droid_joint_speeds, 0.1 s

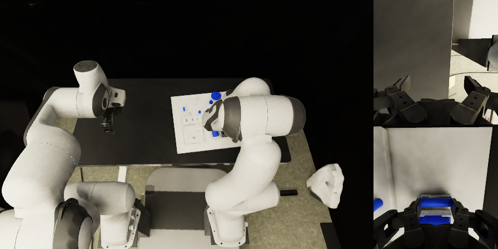R joints 2 9 -4 -154 2 163 35, 413 -271 42, 0 0 -100, -100 -9 0, 46. L joints -1 -40 1 -154 1 112 44, 324 250 297, -4 1 -100, -100 0 4, 85. Camera -182 -46 1140, 50 -2 -86, -3 -100 1

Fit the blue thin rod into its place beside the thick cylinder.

[0.00, 0.03, 0.00, 0.02, 0.01, 0.02, -0.01, 0.93, 0.00, 0.00, 0.00, 0.00, 0.00, 0.00, 0.00, 0.00]
